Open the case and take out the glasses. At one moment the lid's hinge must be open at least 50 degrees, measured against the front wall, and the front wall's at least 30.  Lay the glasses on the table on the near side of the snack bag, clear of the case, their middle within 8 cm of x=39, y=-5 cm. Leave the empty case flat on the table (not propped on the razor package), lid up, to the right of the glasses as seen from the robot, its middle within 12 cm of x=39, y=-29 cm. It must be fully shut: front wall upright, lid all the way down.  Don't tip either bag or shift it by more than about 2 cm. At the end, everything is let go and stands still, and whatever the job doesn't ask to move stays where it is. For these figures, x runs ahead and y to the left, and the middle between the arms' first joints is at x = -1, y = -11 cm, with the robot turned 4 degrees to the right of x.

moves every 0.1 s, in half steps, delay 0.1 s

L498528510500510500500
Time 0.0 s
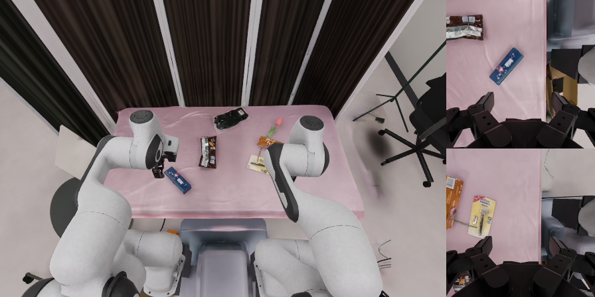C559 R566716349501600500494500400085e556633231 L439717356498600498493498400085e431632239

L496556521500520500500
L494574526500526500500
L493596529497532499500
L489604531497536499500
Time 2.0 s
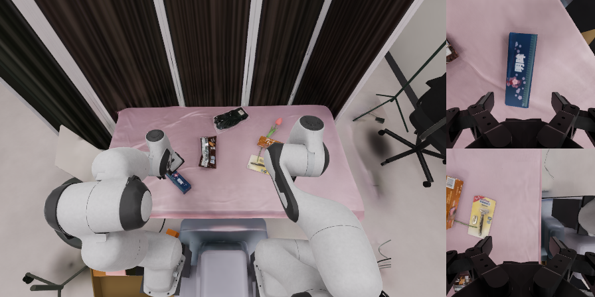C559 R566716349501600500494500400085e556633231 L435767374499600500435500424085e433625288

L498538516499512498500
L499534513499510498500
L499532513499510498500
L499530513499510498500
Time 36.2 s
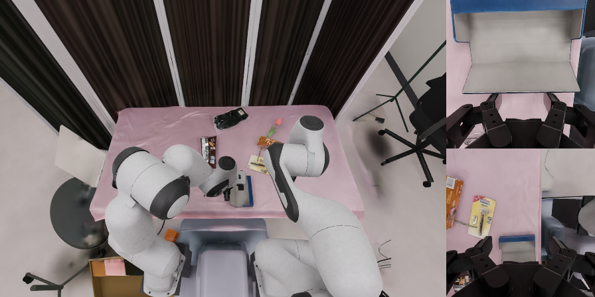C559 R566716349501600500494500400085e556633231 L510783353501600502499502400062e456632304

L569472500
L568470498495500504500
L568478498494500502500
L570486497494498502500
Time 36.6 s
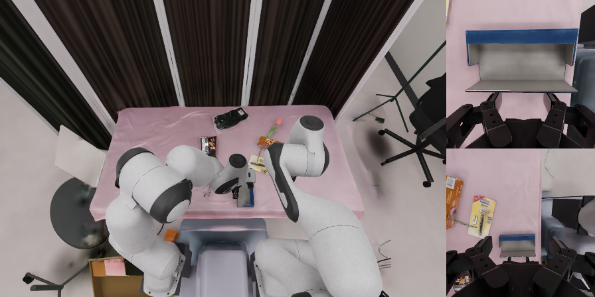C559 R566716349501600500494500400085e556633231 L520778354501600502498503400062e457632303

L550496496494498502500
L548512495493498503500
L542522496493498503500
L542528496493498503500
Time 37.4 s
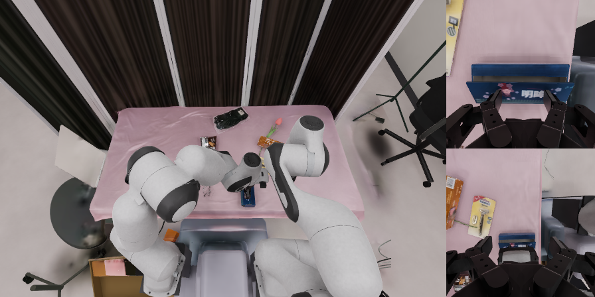C559 R566716349501600500494500400085e556633231 L532778353502600501499501400062e462635305

L519520503
L519520503
L519520503496500506500
L514518503496500506500
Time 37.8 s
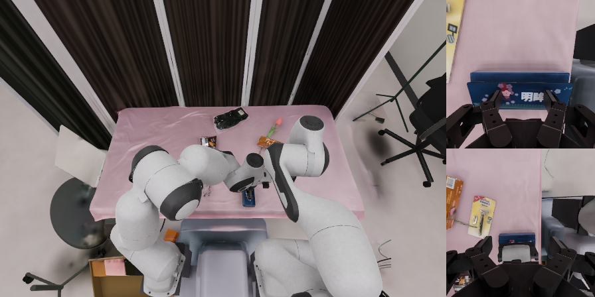C559 R566716349501600500494500400085e556633231 L535779353502600501499501400062e463636306

L508516503498500505500
L504516505
L498514505
L496514506
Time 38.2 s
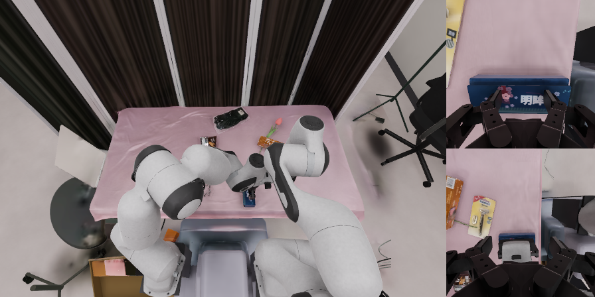C559 R566716349501600500494500400085e556633231 L537779352502600501499501400062e464637307

L495514504
L495514504
L497512503
L499510503
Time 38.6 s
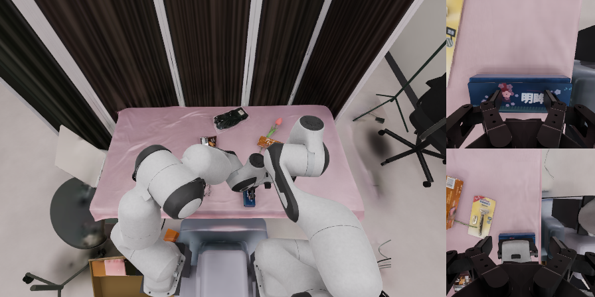C559 R566716349501600500494500400085e556633231 L536781353500600501499501400062e465637308

L501504502
hold
hold
hold
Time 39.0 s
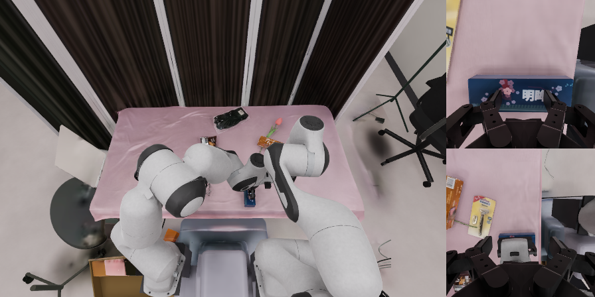C559 R566716349501600500494500400085e556633231 L536781353500600500499500400062e466638309

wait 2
L504498498
L510498498
L517498499
L517498499
L515506500
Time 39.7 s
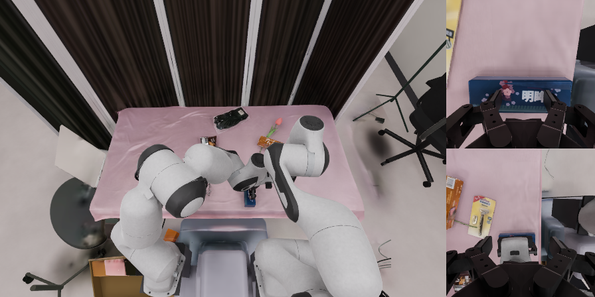C559 R566716349501600500494500400085e556633231 L538780353500600500499500400062e466638308

L513512501
L509514501
L509516501
L510516502
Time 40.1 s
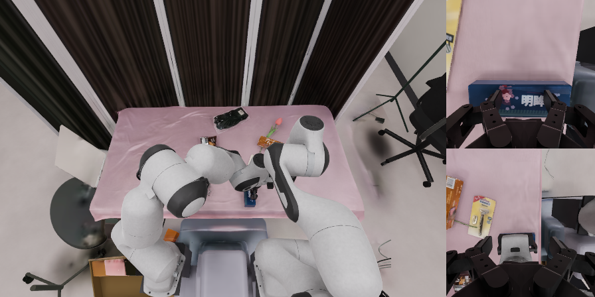C559 R566716349501600500494500400085e556633231 L539782353499600500499500400062e467639309

L512516502
L514518503
L516522502
L518524501
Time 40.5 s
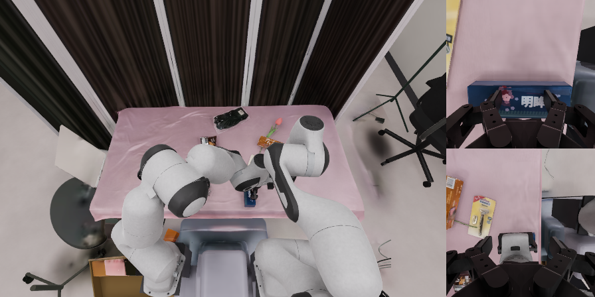C559 R566716349501600500494500400085e556633231 L539782353499600500499500400062e467639309

L500500500500500500500
hold
hold
hold
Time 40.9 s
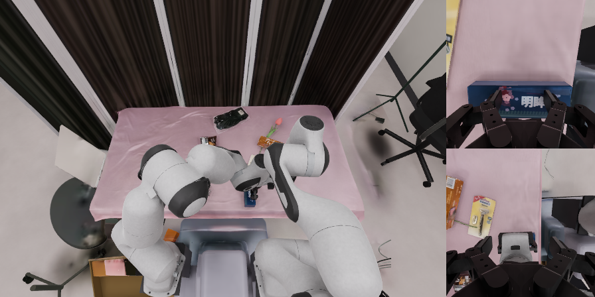C559 R566716349501600500494500400085e556633231 L539782353498600501499501400062e467639308

hold
L500482500
L502464499
L500436500
L498408496
L474382494497500499512
L447364492497502499512
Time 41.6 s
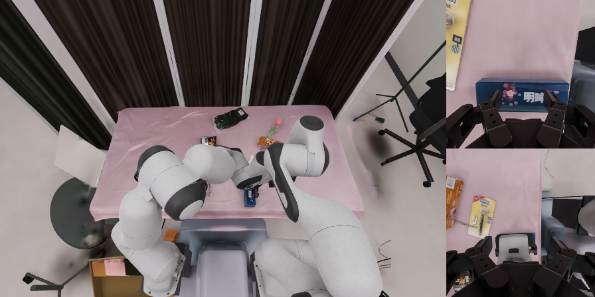C559 R566716349501600500494500400085e556633231 L540773354498600501500501400066e463635304

L404370492497502499519
L367382488499504498511
L368418483498504496510
L385450478
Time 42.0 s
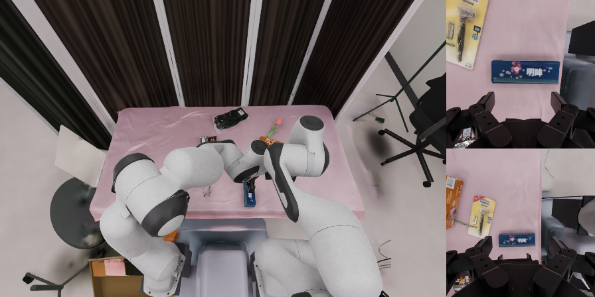C559 R566716349501600500494500400085e556633231 L526755356497600502500502400085e453628292

L410474477
L432488476
L449492480
L459494485
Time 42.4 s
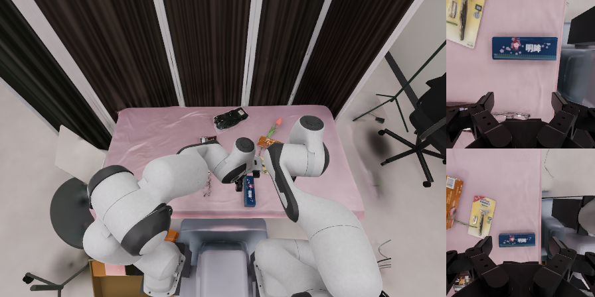C559 R566716349501600500494500400085e556633231 L517753354497600502500502400085e447626286

L464492487
L467492488
L469492489
L469492489
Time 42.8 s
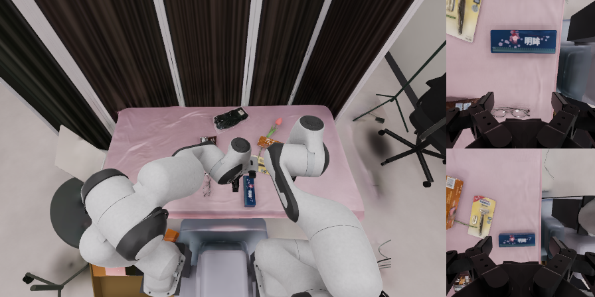C559 R566716349501600500494500400085e556633231 L514752354497600502500502400085e445625283

L472492490
L478494488
L482496488
L486496488
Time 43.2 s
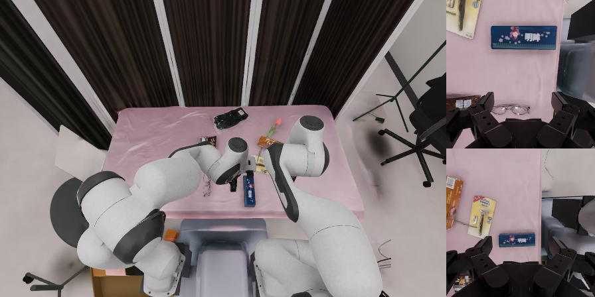C559 R566716349501600500494500400085e556633231 L512752354497600502500502400085e444625282

L488496488
L489496489
L490498491
L491498493
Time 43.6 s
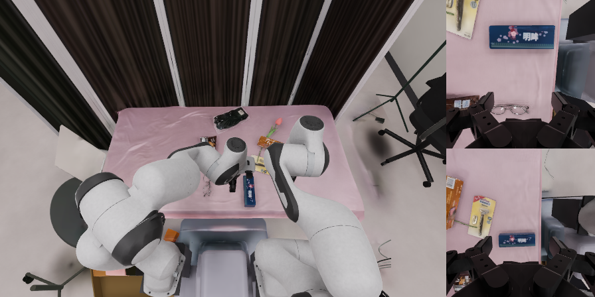C559 R566716349501600500494500400085e556633231 L511751353499600501499501400085e443625281

L496498495
hold
hold
L504502500
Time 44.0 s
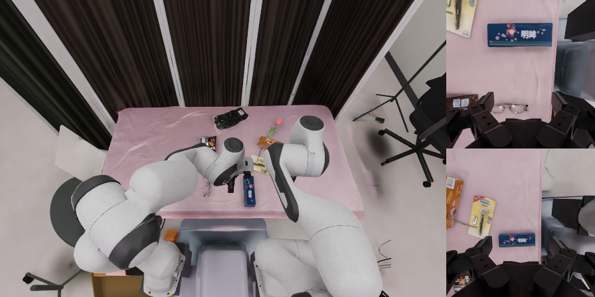C559 R566716349501600500494500400085e556633231 L510751353499600501499501400085e442624280

L503502501
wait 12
L503500503
L503500503
L503498503
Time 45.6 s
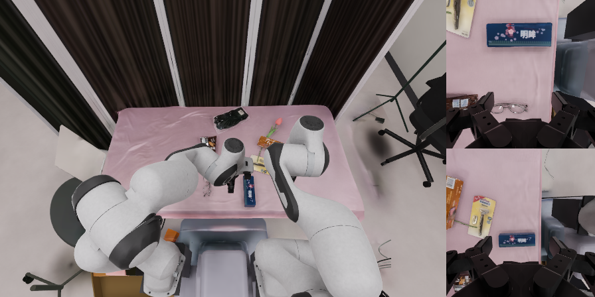C559 R566716349501600500494500400085e556633231 L510751353499600501498501400085e442624280

L503498503
hold
hold
hold
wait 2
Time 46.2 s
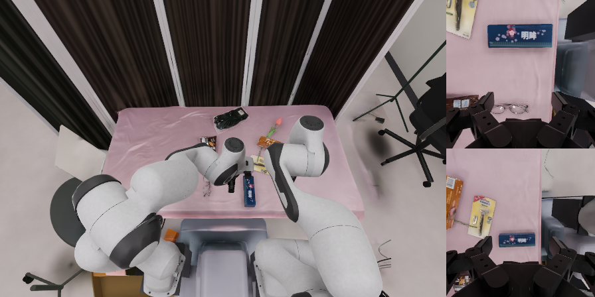C559 R566716349501600500494500400085e556633231 L510751353499600501498501400085e442625280

hold
hold
hold
hold
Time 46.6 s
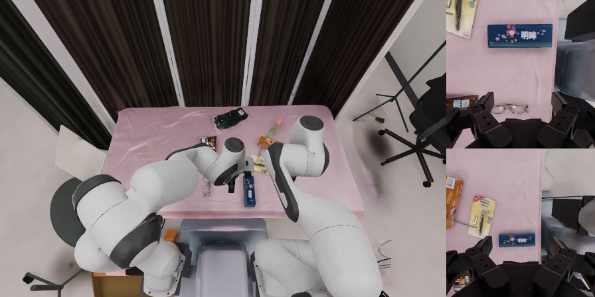C559 R566716349501600500494500400085e556633231 L510751353499600501498501400085e442625280

done
